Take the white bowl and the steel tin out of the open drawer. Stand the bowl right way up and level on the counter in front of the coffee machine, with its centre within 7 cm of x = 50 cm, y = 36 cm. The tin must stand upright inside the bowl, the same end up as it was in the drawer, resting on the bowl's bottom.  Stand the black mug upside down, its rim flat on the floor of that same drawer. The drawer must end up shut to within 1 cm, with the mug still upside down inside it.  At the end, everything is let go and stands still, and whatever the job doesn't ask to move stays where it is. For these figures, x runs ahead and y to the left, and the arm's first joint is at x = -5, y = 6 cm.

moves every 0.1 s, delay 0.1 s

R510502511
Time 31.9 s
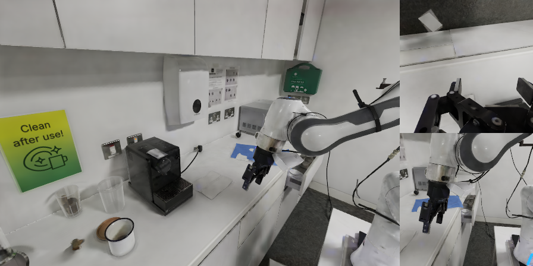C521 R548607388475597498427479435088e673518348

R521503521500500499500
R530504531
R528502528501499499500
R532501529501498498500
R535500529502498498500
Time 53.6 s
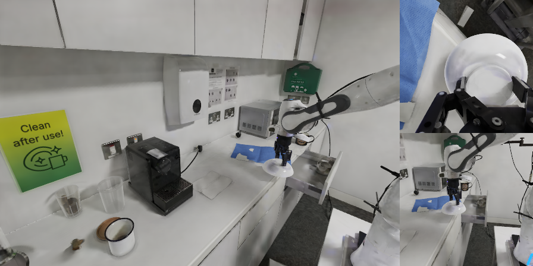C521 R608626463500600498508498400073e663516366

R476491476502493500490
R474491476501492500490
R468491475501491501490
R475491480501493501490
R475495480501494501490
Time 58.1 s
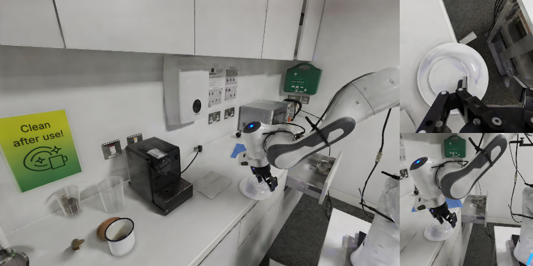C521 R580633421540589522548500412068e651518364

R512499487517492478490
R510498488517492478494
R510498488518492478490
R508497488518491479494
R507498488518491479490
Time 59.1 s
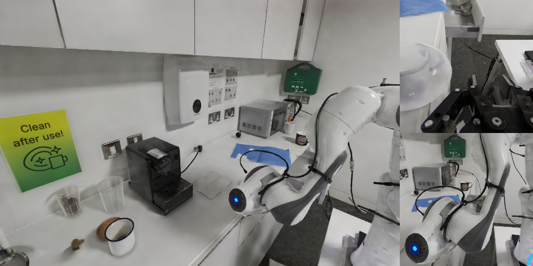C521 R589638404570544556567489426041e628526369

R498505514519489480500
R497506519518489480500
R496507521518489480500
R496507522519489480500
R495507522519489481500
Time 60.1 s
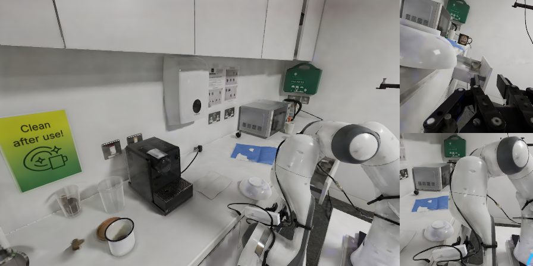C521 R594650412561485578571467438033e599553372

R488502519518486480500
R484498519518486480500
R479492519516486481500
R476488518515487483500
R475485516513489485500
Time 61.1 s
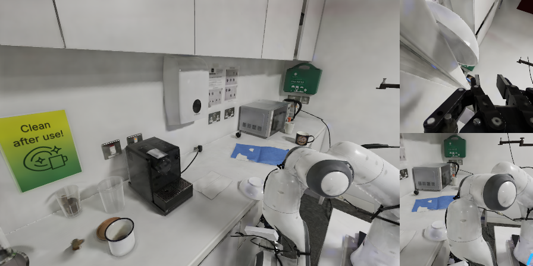C521 R591652421532449580566452443032e588574369

R480485510509491492500
R483486507508492494500
R485487505506493497500
R485487503505494499500
R485486502504494500500
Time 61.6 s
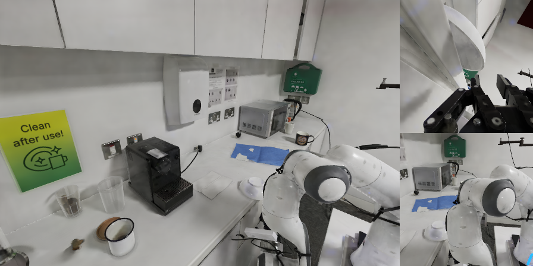C521 R590652423526444579564449443032e587577369

R485486503504494500500
R485486503504495500500
R488487503504496500500
R493490502502497500500
R496494501
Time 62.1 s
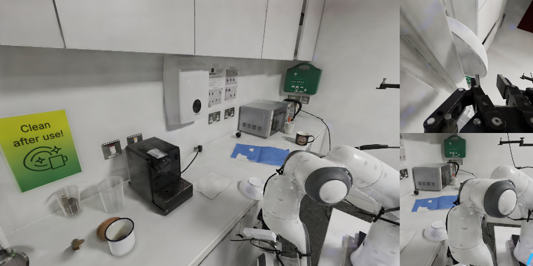C521 R586650423522441578567451444032e587577368

R499496500
R501498500
R502499501
R502500501
R502500501
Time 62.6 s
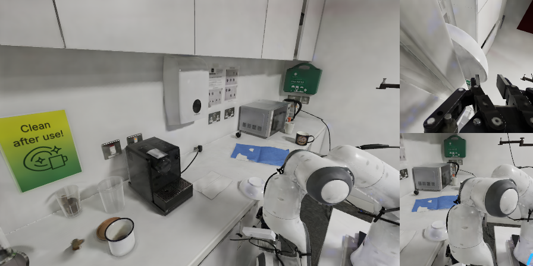C521 R586649423521441578567451444032e587576367

hold
hold
hold
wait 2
R501497508499499501500
R502492516499497501500
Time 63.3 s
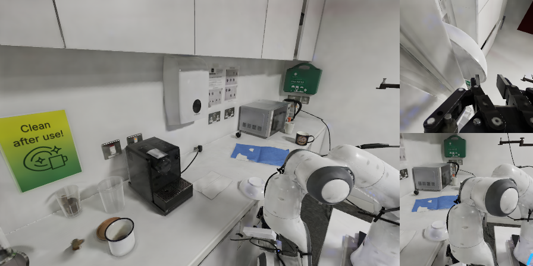C521 R586648423521441578567451445032e588575367

R503487523499495501500
R505484528499495501500
R507483529499494501500
R508483529499494501500
R507489520499496502500
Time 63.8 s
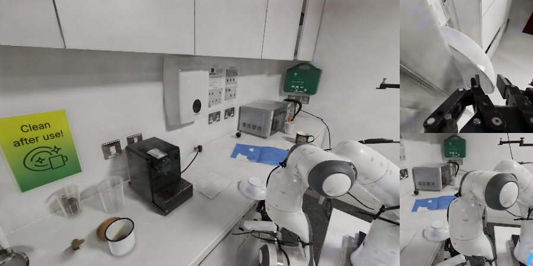C521 R586643432514440579570450449032e589570369

R506494512499497502500
R505499505499498503467
R503501503499498503467
R503502502499499503471
R503502502499499503481
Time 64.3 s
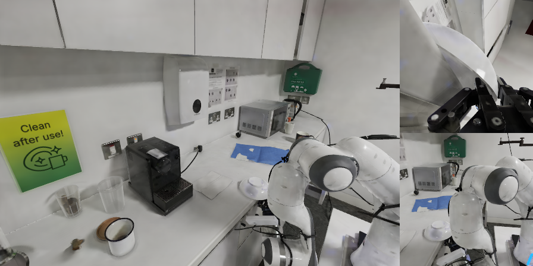C521 R587640435513440579571450451012e591567370

R502503502499499503488
R502503502499499502488
R502503502499500502488
R502503502
R501503502
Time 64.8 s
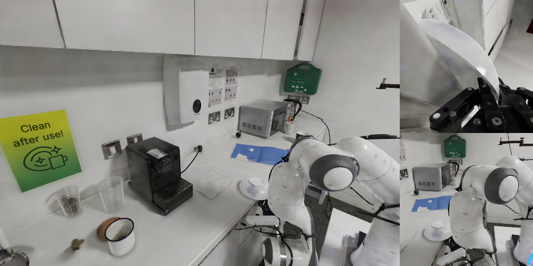C521 R587640435513440579573451452012e591567370

R501503501
R501503501
R501503500
R501503500
R501503500
R501503500
R501503500
R501503500
R501503500
R501503500
R506490495
R512477490
R511469484497500507490
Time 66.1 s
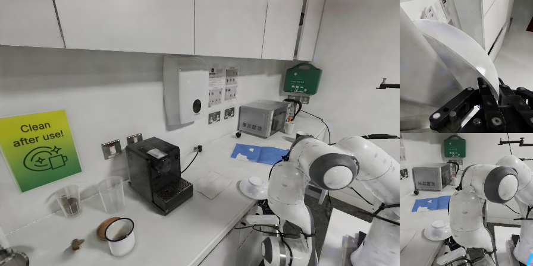C521 R588640435513442580573451452012e592564370

R508461478496501514490
R502459476495501521490
R498459477495502524490
R497461479495502526490
R498464480495502526490
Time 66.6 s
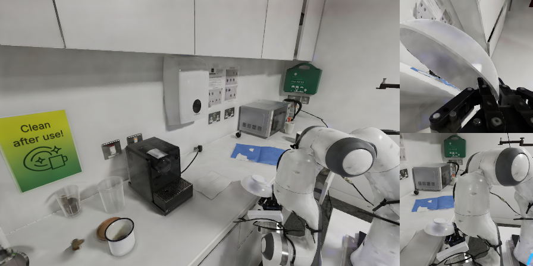C521 R587634428525455586583465457012e599553368

R497467480495502526490
R497470481495502526490
R492473481495503526490
R487476482494503526490
R480481484494503526490
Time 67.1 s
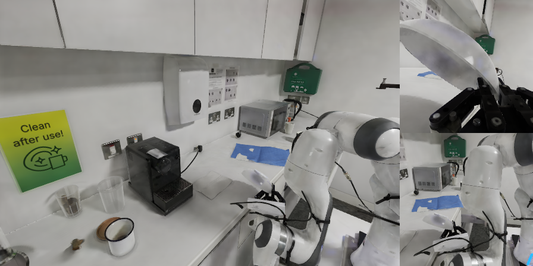C521 R582628423537475590591490460012e608541366

R475484485494504526490
R472487485494504525490
R471489485494504525490
R470491485494504525490
R470491484494504525490
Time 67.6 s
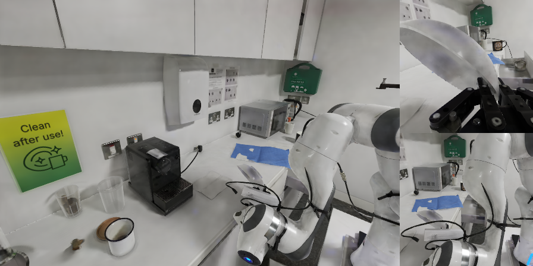C521 R570628419542499591589518459012e614535365

R470491484493504524490
R470491484493504524490
R470491484493504524490
R470491485493504524490
R471492484493503524490
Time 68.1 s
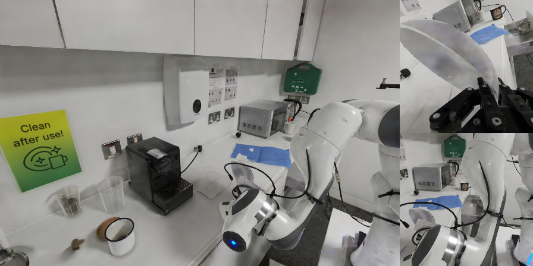C521 R556628416539523589579542455012e617532365

R471493484493503524490
R472494482493503523490
R472495481492503523490
R473496480492503523490
R473496480492503523490
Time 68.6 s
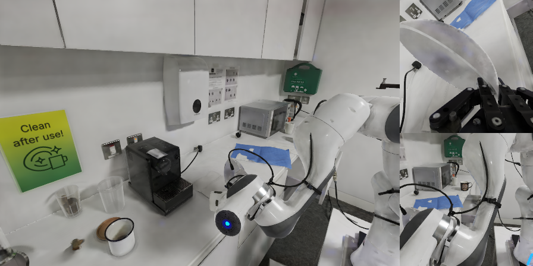C521 R542629411528545585560561449012e620530365

R474496480492503523490
R474497480492503522490
R474497480492502522490
R474498480493502522490
R474498480493502522490
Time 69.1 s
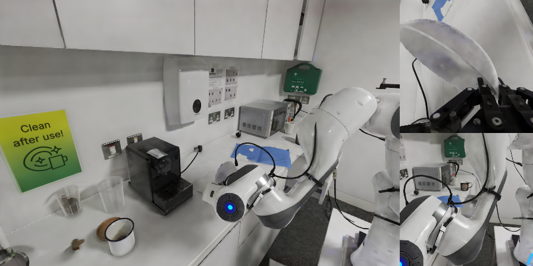C521 R528630405510561579537571440012e623528365

R475499480493502522490
R475499481493501522489
R475498483493501522489
R477498485494500522489
R479499487495500523490
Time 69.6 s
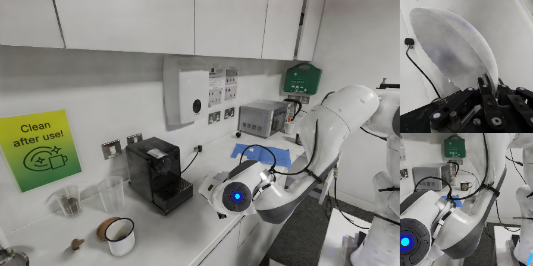C521 R515632398490571570511571430011e625527366

R485502489496500523490
R490505491496500523490
R494506493496500522490
R496507495495500522490
R496506495495501523490
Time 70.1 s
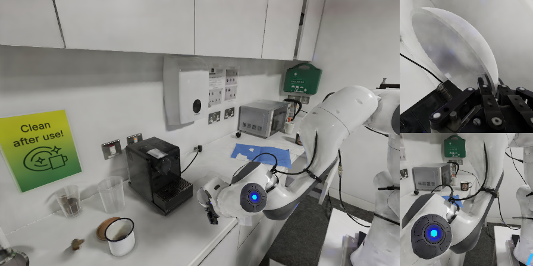C521 R507636393467570563488563423011e626527367

R496505495495501523490
R498507496497500518490
R500507498499500513490
R500507500501500508490
R499506501502500506490
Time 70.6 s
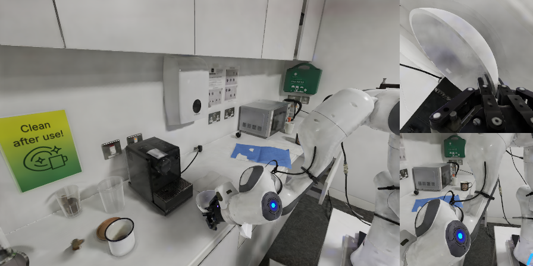C521 R505640391451565558473552419011e626527367

R500510500502500503490
R501513500
R501516500
R501519500
R501519500
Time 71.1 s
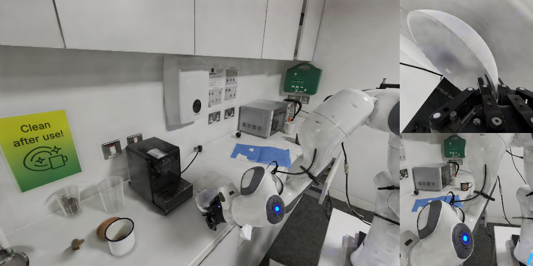C521 R505640391448562559471551419011e626527367

R501518500
R502517500
R502517500
R502517500
R502517501
R502515501
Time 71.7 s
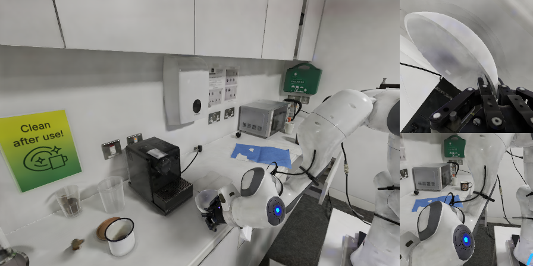C521 R505641391448562558472552419011e626527368

R501514502
R501513502
R501512502
R501510502
R500508503
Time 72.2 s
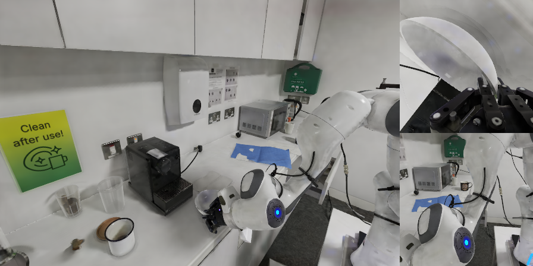C521 R505642391448563558472552419011e625527367

R500507503
R500505503
R500504502
R500504502
R500504502
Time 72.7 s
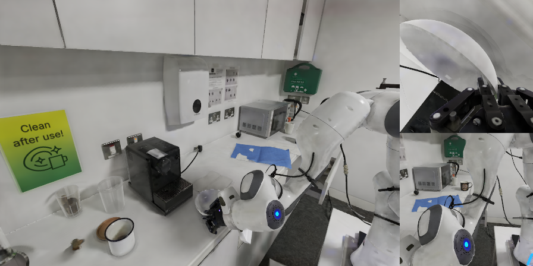C521 R505643391449562559472552420012e624528367

R500499501501500499514
R499493500501500499514
R499493500501500499514
R499491499501500499506
R508470487
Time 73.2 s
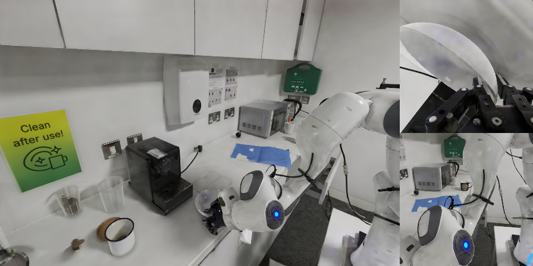C521 R505644391449563559472552420026e626527367

R518451476
R529432477498502499500
R539420484497505499500
R536434493499504499500
R540440510495507498500
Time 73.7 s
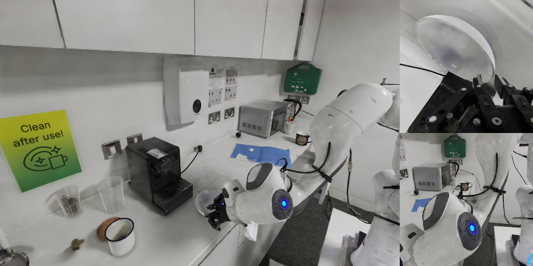C521 R510628386452566558466547419026e635522363

R543446522490511497500
R543454532488512497500
R542458535489511498500
R541464533489510498500
R531475520492505499500
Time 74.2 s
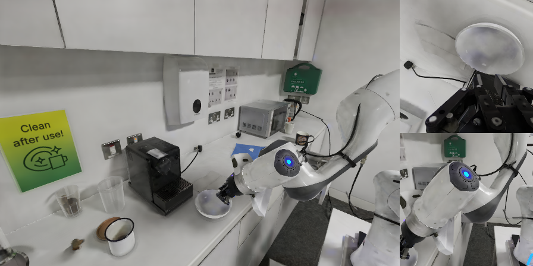C521 R523615397464575556451535421026e651518360

R530482520493504499500
R532488523492504499500
R535490529491505498500
R529489524493503499500
R529489525493503500500
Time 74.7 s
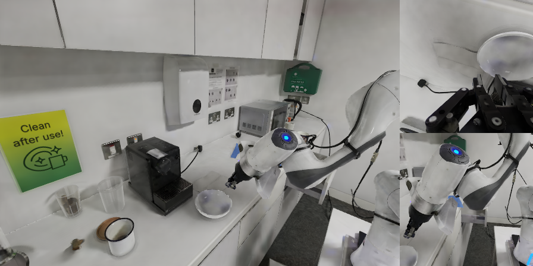C521 R533613408471581551442527424026e659516360

R531491525493504500500
R534492529492505500500
R528492523493503500500
R528491524493503500500
R529492525492503500500
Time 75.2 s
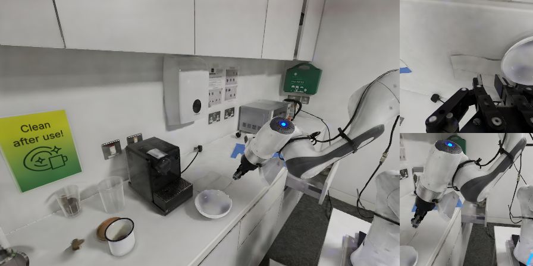C521 R542614419476585546433520428026e663516360

R532492529491504500500
R527492522493502500500
R528492523494503500500
R529492523493503500500
R533493527492504500500
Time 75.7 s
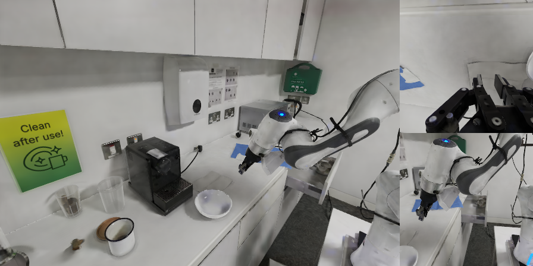C521 R552615430481590540426513434026e666516361

R528492521494503500500
R530492521494503500500
R532492520493503500500
R536493524492504499500
R530491519494503499500
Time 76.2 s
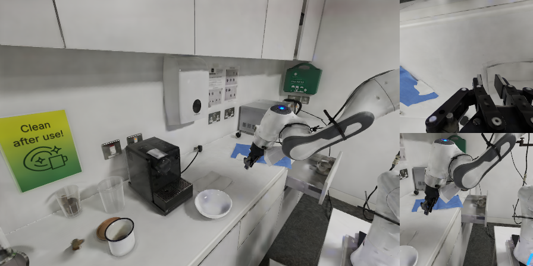C521 R562616442484593534419508441026e667516363

R531491519495503500500
R531492519494503500500
R535492522494504500500
R529491517495502500500
R530491517495502500500
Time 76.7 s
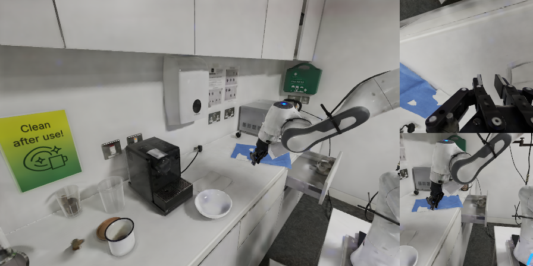C521 R574617452488595530414505450026e669516364

R531491518495502500500
R534491521494503500500
R528490517495502501500
R528490518496502501500
R530491518496502501500
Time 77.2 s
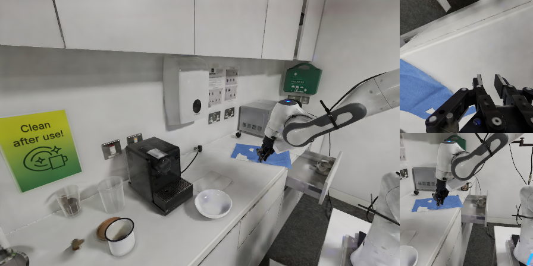C521 R586619461490596527409502458026e670516364

R534492521496503500500
R527491517497501500500
R527492517497501500500
R528493518497502501500
R533494522497503501500
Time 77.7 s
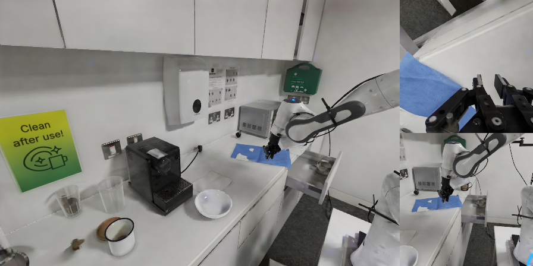C521 R599619469493597525406502465026e671516365

R527493518
R528493519498501500500
R528494519498501500500
R533495522498502500500
R526494518e504501504
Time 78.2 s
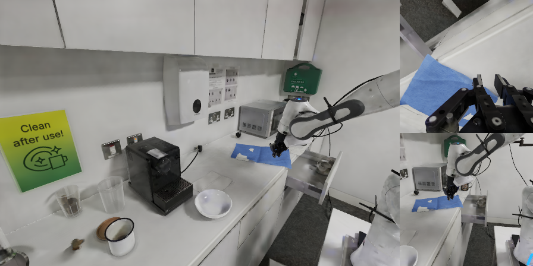C521 R612621477495597524404502473026e672516366

R527494520498501500500
R528494521499502500500
R531495523499502500500
R524494519
R526495520499501500500
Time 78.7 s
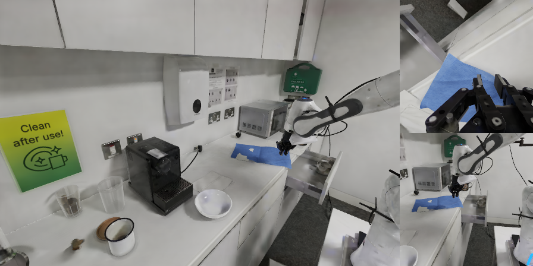C521 R625622484497597523402502482026e672517368

R529495523499502500500
R533495526499502500500
R526495522499501501500
R526495522500501501500
R527495524500502501500
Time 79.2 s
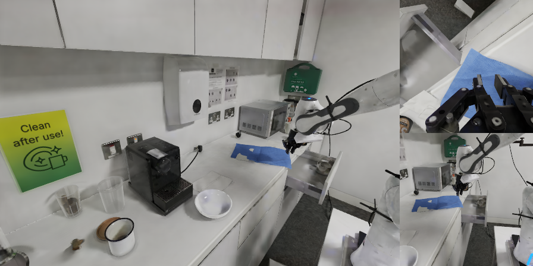C521 R638623491501597523401503490026e670517372

R531496527500502501500
R524495524
R525496525500501501500
R527496527500502501500
R531497530500503501500
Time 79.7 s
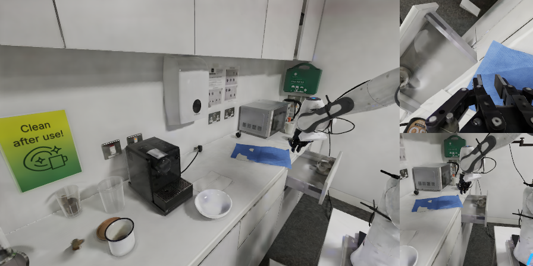C521 R651624498503598522400504498026e667518376

R525496526
R526497526501501501500
R527497528501501501500
R531497530501502502500
R525496527
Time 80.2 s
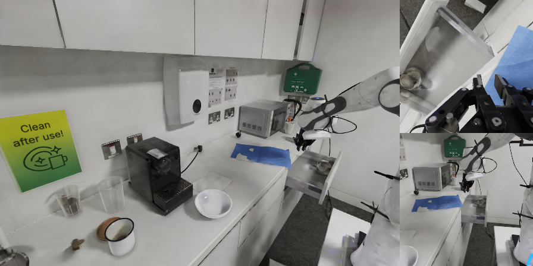C521 R665626507505598521400504507026e663519383

R526497528500501501500
R527497529500502501500
R531498531500502501500
R525497526500501501500
R526498526499501501500
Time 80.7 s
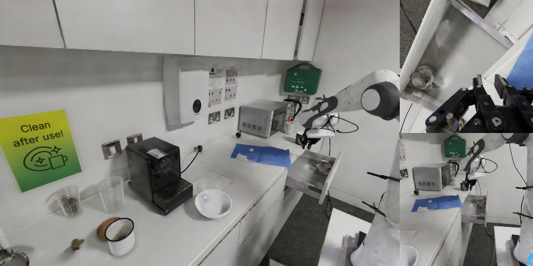C521 R677627514507597522401504514026e658522391

R527498527499501501500
R531498530499502501500
R524497525
R524500526499501502500
R524502528499501502500
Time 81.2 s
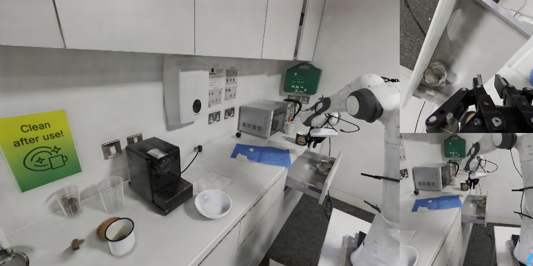C521 R690628522511597521403506522026e656527400

R528503531499502503500
R521502527499500503500
R521506528499500503500
R521509530499500503500
R523511532499501503500
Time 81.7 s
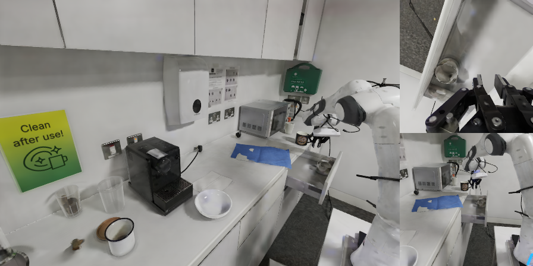C521 R702632529513597519405507530026e655533410

R518509528499500503500
R518512529499499503500
R517515530500499504500
R520518533500499504500
R515514528500498504500
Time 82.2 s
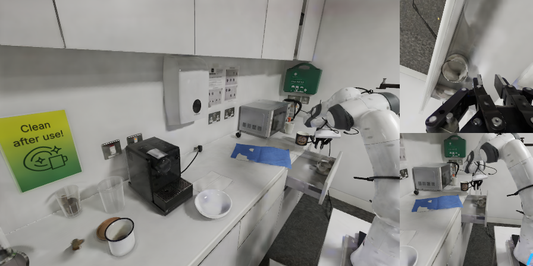C521 R713639536515597517407508536026e657542420

R514518528500498504506
R513521529500498505506
R514525531501498505500
R510520527501498505500
R511522528501498504500
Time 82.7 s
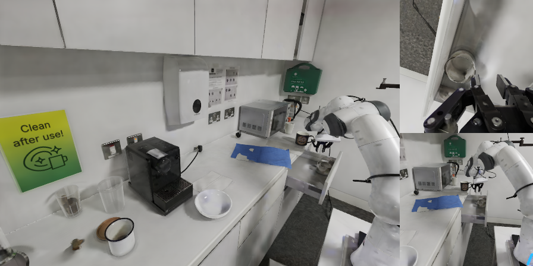C521 R722650543516597516409509539032e662553429

R510524529501498504500
R510526530501498505500
R508521527501498505500
R507519526502498505506
R505514524502498505506
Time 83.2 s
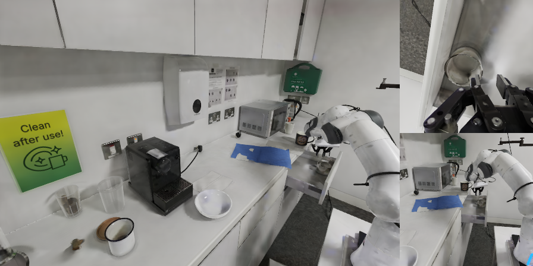C521 R729662548517597515409510540033e667565436

R502510523502499505500
R501507521502499505500
R499504519502499505500
R498502517502499505500
R497500516502499506500
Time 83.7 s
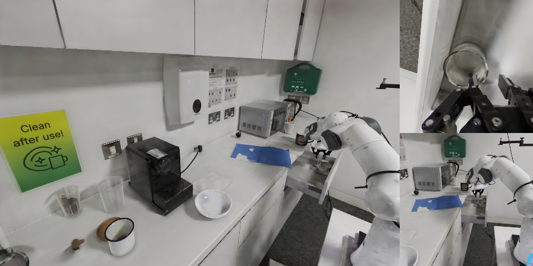C521 R732668552518597515409511541038e671573439

R497499515502499506500
R497498514502499506500
R497498514502499505500
R496497513502499505500
R494495512502499505500
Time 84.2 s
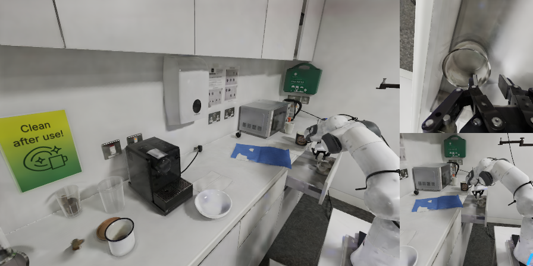C521 R734671554518597515410511541038e673577440

R493493510502499506500
R493491509502498506500
R493490508502498506500
R493489508502498506500
R494490507501498505500
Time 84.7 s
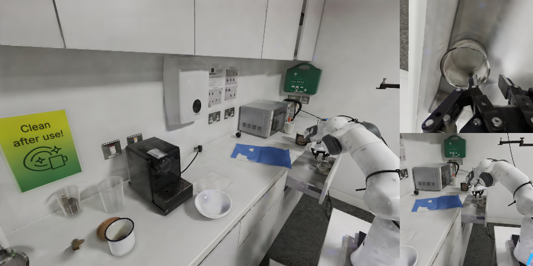C521 R733671555516597515410508542038e674579440

R496493504501498503500
R497496502
R498500500
R498501498
R499500498
